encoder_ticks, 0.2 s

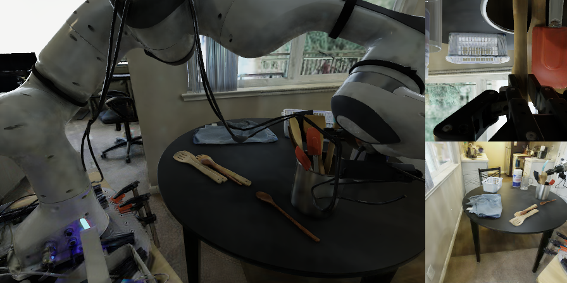R joints -23 47 -40 -83 90 85 -122, 620 -392 230, 67 60 -44, -66 75 2, 18. Camera 5 -560 477, 59 68 -44, 75 -67 -2
1792,2586,1593,1100,3077,3021,658,18

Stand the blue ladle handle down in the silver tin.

1780,2625,1608,1110,3094,3044,632,0
